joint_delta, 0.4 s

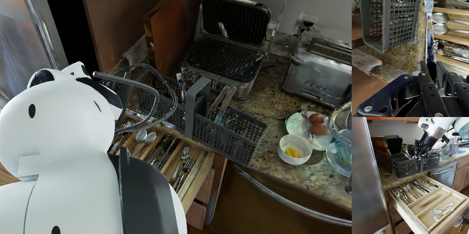R joints 21 -15 6 -147 -55 159 -7, 487 228 213, 62 -5 -78, -77 14 -62, 18. Camera -51 -112 866, 63 17 -75, 27 -96 0

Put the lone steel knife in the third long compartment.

R502502475440453554371483
